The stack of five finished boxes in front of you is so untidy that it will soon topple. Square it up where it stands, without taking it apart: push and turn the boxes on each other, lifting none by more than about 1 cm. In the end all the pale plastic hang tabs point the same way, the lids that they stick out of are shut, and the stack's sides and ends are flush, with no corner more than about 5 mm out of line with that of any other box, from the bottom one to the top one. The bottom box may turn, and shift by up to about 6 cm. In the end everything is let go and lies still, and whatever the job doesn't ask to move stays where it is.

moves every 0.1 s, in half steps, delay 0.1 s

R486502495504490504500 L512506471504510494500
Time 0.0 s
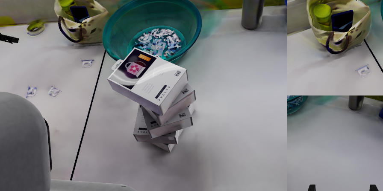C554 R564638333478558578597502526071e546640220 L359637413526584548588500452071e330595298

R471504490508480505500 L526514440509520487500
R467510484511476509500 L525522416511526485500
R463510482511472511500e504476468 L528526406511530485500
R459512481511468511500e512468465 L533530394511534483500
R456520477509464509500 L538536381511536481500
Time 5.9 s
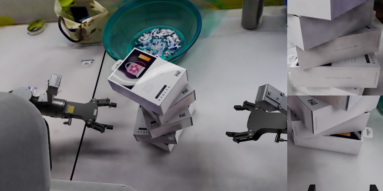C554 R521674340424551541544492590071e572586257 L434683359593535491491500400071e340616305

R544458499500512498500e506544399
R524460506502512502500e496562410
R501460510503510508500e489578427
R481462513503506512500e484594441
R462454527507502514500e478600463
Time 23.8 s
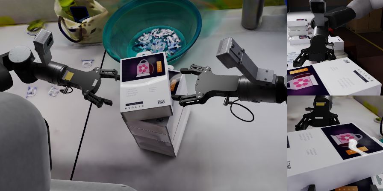C554 R486644352408521533534500594071e571609256 L449644355592521467466499406071e345597317

R501502480 L529498510
R499502480 L529498508
R497502480 L531498508
R497502480 L533498508
R493500490 L524496502
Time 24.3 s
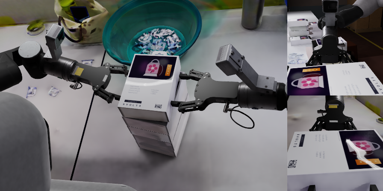C554 R485644348408521533534499594071e572607253 L456644357592521467466500406071e349597320

R490498499 L518494497
R492498499 L510496493
R492498495 L507496488
R492496493 L507496488
R492496495 L507496490
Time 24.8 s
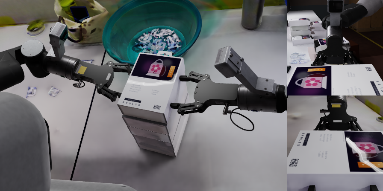C554 R485644347409522534535500594071e572606252 L457644357592521468467500406071e349597321

R492496497 L507496492
R492496499 L507496492
R492496499 L507496492
R492496499 L507496492
R492496499 L507496492
R492496499 L507496492
R490496493 L505496486
R487496489 L503496482
R493500490 L501500490
R502502496 L500502498
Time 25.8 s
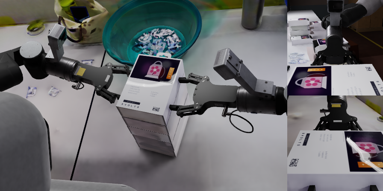C554 R484644346408522534534500594071e572605252 L456644356592521468467500406071e348597320

R510502495 L494502502
R518502495 L488500505
R536504494500504500500 L470500508500492502500
R550504493500506500500 L454500509502484506500
R565506488498506500500 L434502502503480508500
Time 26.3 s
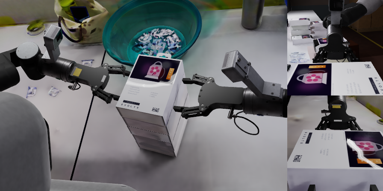C554 R490643344408520535535499594071e573602249 L451645357593523472471499404071e344596316

R575504485498506500500 L424502497502480506500
R589506476498506498500 L405508488500480506500
R596504470498506498500 L393510481500478506500
R602504461498508496500 L384514469501478508500
R603504455498508496500 L379516462501478508500
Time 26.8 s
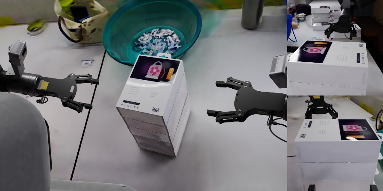C554 R511642337409519538539499592071e573593242 L426647354595530490489500401071e330592296

R597504456498508498500 L385514459500478506500
R590504460498508498500 L393514461500478506500
R574504465498506498500 L412512468500478506500
R564504472498506498500 L426510475500478506500
R551504479498506498500 L443508482498480506500
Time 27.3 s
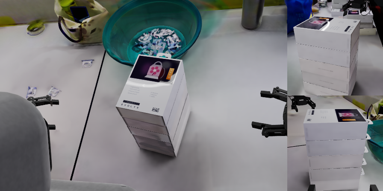C554 R530642327411519542543500590071e572584237 L401651345593536508508500400071e321591271

R543504483498506498500 L453506487498480506500
R523502490 L476502494500488504500
R510502497 L492498497
hold
hold
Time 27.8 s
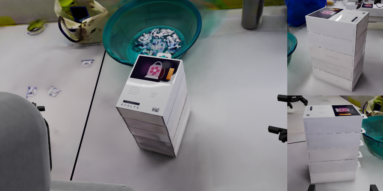C554 R535642325412520544545500589071e572582236 L395652343591539516517500402071e321590261

hold
hold
hold
hold
hold
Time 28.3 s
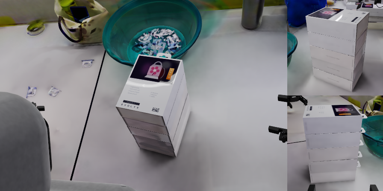C554 R536642325413520544545500589071e572582236 L395652343591539516517500402071e321590261

hold
hold
hold
hold
hold
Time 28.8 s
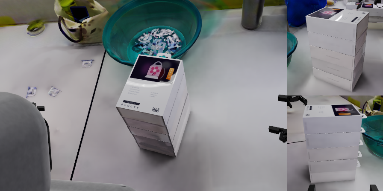C554 R536642325413520544545500589071e572582236 L395652343591539516517500402071e321590261

hold
hold
hold
hold
hold
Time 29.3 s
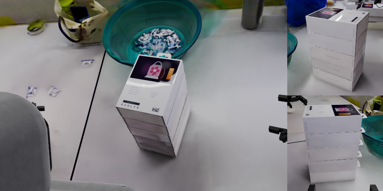C554 R536642325413520544545500589071e572582236 L395652343591539516517500402071e321590261

done
